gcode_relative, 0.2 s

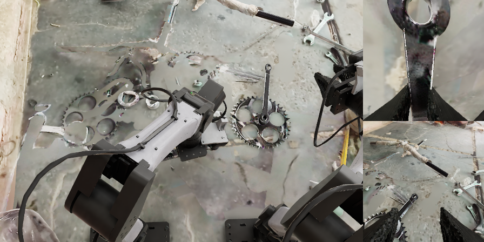R 340 -313 210, 85 37 -38, 39 -92 -1, 50. L 213 19 57, -5 5 -100, -97 -22 4, 19. Camera -12 27 865, 35 0 -94, -3 -100 -2

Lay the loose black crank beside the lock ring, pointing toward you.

T1 G91 G1 X0.0 Y0.0 Z0.0 A0.0 B0.0 C0.0 S50.4
T2 G91 G1 X25.4 Y39.7 Z12.0 A-0.7 B-1.1 C11.9 S0.0
